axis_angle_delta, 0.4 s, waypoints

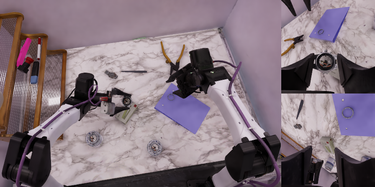R 407 -170 164, 39 26 -88, -75 -47 -47, 48. L 357 26 138, -11 -98 -18, -88 18 -44, 50. Camera 74 -24 891, 39 -1 -92, -6 -100 -1

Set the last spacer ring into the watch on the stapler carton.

right position: 0.4 -1.3 -4.1; rotation: -0.33 0.55 -0.77 23.4; gripper: 4.8
left position: -0.5 0.7 -4.5; rotation: 0.19 0.98 0.07 22.6; gripper: 0.8
